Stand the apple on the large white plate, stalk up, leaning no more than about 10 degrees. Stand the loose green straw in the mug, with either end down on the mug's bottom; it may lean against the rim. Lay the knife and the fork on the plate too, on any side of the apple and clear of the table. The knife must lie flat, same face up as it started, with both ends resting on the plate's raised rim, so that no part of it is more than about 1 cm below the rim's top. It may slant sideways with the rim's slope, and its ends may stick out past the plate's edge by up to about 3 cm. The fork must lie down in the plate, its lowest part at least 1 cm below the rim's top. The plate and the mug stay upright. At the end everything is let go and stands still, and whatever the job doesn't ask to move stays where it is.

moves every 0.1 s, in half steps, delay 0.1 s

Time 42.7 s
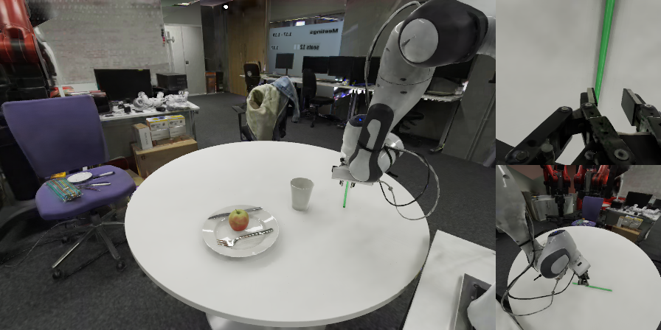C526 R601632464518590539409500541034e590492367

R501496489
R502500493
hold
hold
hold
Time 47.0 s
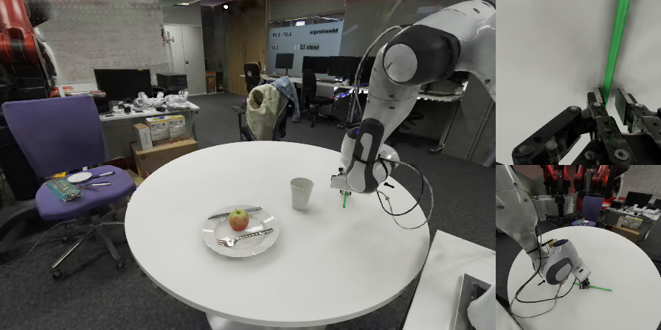C526 R602643466518590539409500542015e588500373

R500500492500500500490
R500500492500500500493
R500500492500500500493
R500500492500500500493
R500500492
R500500492
R496476491
R493454489
R477412483496502501493
R463370474492504502493
R440336458476510510493
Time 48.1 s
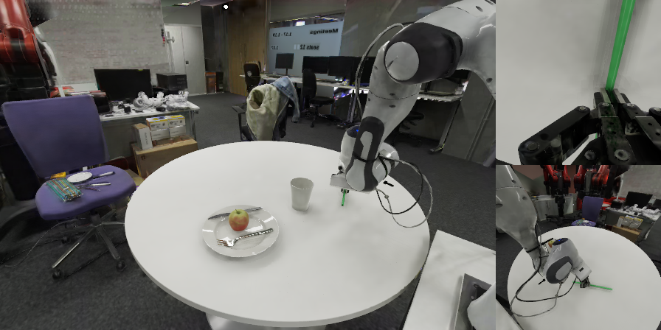C526 R600640467518590539409499542007e589498371

R423318439461518518493
R407312427446524530493
R400312424438524539493
R396322425433526546493
R393336428432526550493
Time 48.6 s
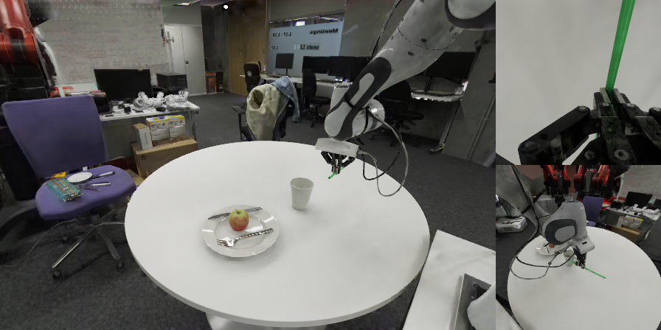C526 R583612459507599511418500557007e602481360

R385352430433526554493
R379364432434528556493
R376374435440526557493
R373380438444526556493
R380402442454522547493
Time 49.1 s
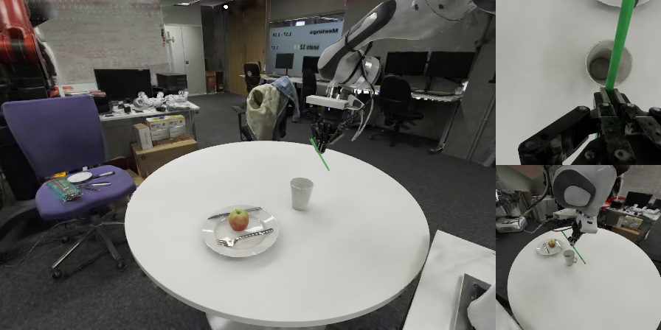C526 R559586447469591474433498574007e608477357

R385420445460518539493
R405454450470514528493
R420478454476510520493
R452500467485506512493
R477510473489504505493
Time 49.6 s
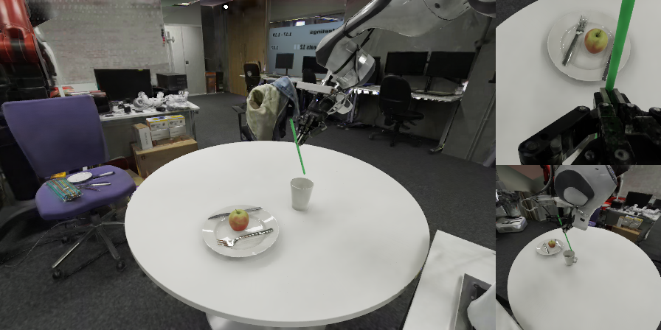C526 R538576440445575462442498581007e608478359

R497506480492502502493
R504498484
R505490486
R505486488
R505484488
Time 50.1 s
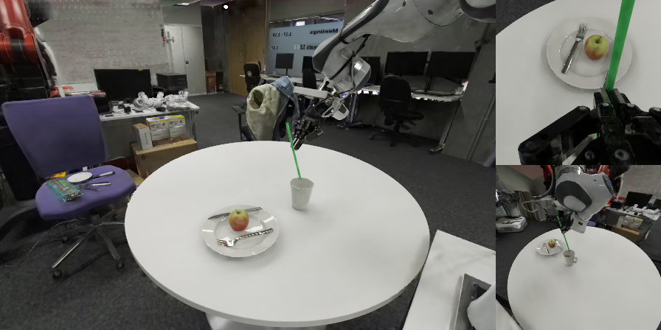C526 R536579438444572460442500582007e607480360

R507484488
R507484488
R507486488
R507490488
R506496490
R505500495
R501504498
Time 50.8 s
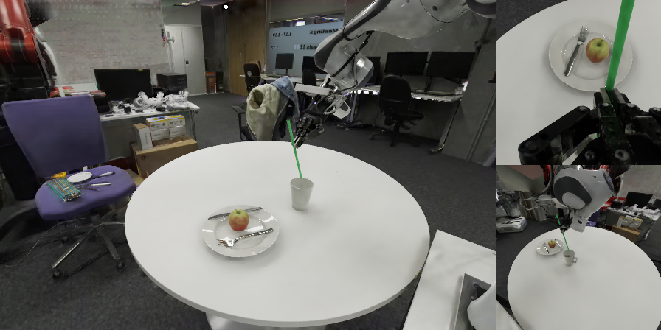C526 R537577437443572460443500582007e608479359

hold
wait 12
R504526507
R509550510
R514590513
R517622518
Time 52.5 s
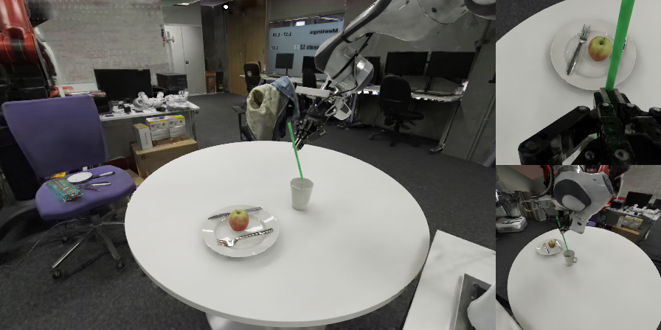C526 R538580436444572459443502582007e607480360

R515636519
R513636517
R510610514505498505493
R505582513505498505493
R501544512505500505493
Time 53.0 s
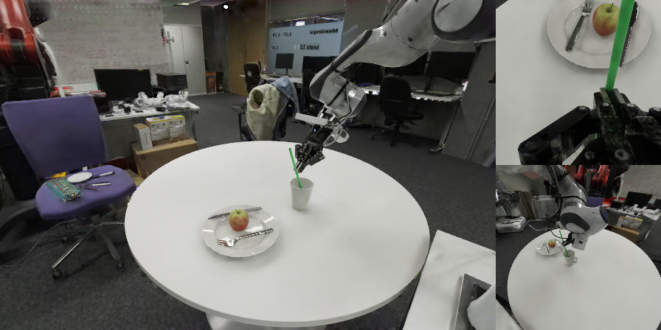C526 R541603438445573459443504582007e603487368

R497516513506500507493
R495502514506500507493
R495498514506498507493
R495498512506498507493
R497500511503498505493
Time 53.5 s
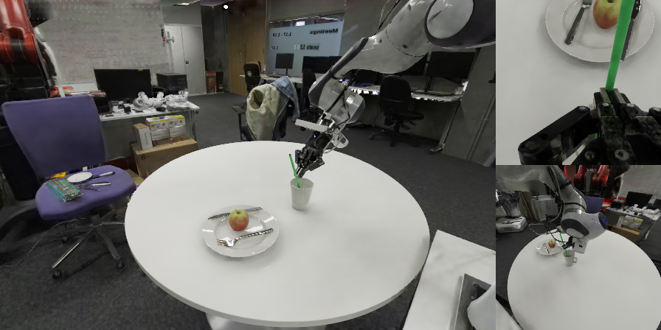C526 R541607438445573459443503582007e602489370

R496500509
R498502507
R497504505
R497504503
R498504500
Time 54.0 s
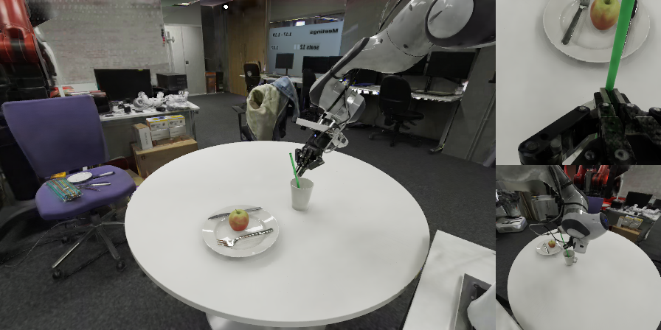C526 R541606439444572460442501582007e603489371

hold
hold
hold
hold
R500498500500502500529
R500498500500502500529
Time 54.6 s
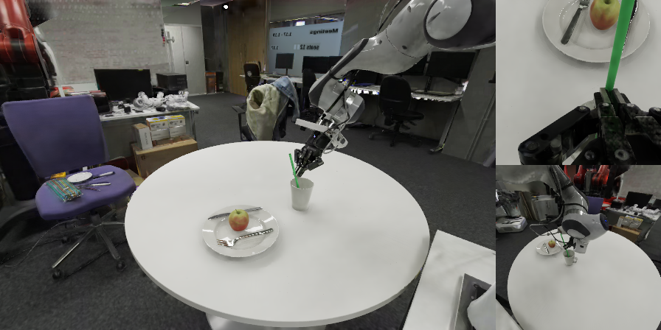C526 R540607439444572460442501582007e603489371

R501498498500500500528
R501498498500500500519
R511482503500500500509
R519466510
R536436522
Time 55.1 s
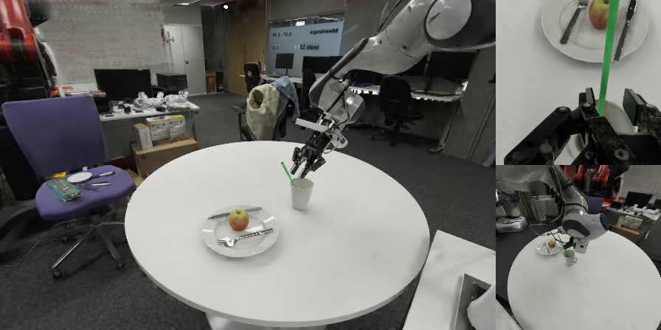C526 R541607440443572460443500582037e603489371

R550410526
R555402523
R556404517
R545426505497498495500
R534448497494498493500
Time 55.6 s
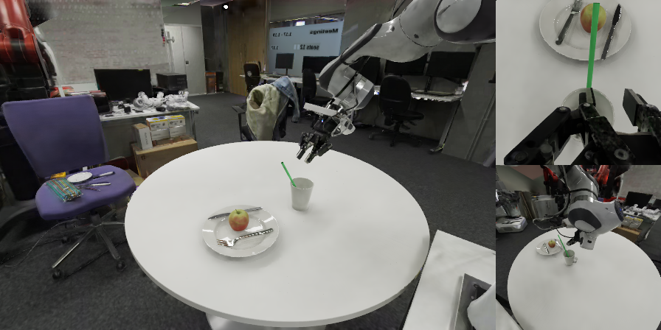C526 R547593447441571463444496582037e607487370

R524470490494496493500
R517484485494496491500
R514490484494496491500
R514492484494498491500
R513492484494498493500
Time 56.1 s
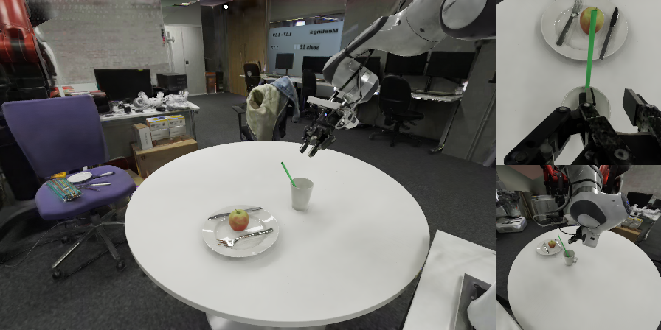C526 R549589449441572463444496582037e608485369

R513490484494498493500
R511490487495498495500
R508490492
R505494495
hold
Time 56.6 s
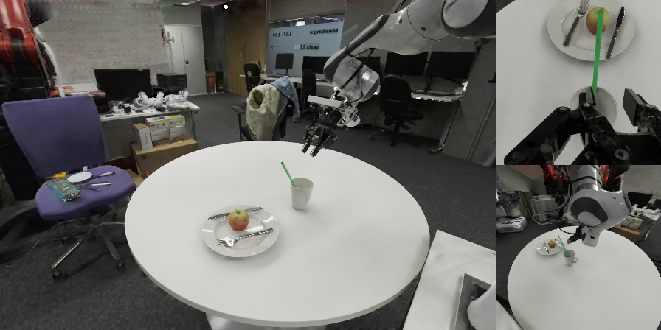C526 R551588447443572460443500582037e609485368

hold
R498504499
R498504499
hold
hold
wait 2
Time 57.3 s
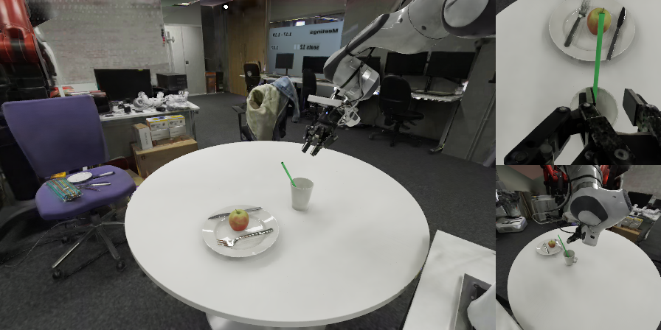C526 R551588447443572460443500582037e609485368

hold
hold
hold
hold
hold
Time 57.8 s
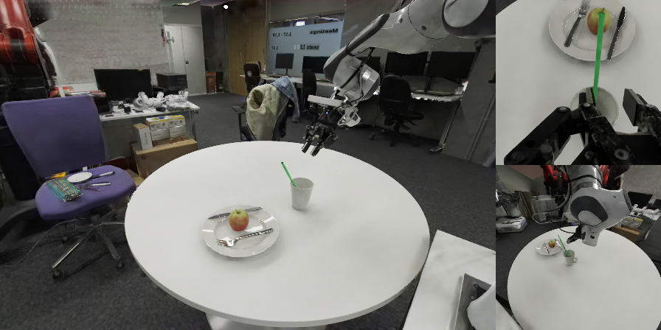C526 R551588447443572460443500582037e609485368

hold
hold
hold
hold
hold
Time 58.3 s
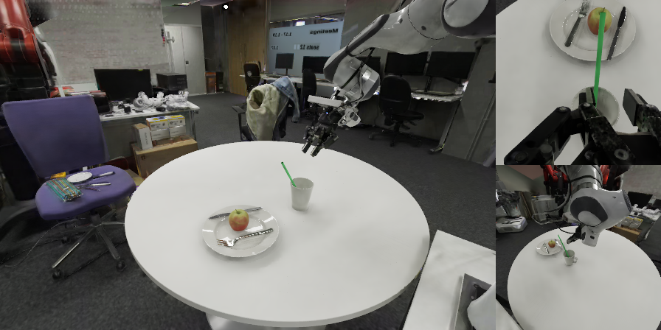C526 R551588446443572460443501582037e609485368

done
